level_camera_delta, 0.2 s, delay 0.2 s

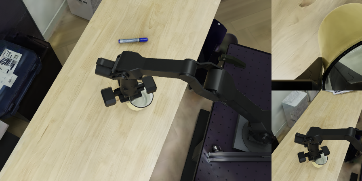R -24 958 340, -1 99 -12, 94 5 33, 5. Camera 1057, 0 93 37, 100 0 0

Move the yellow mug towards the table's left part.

R487506456483575489495
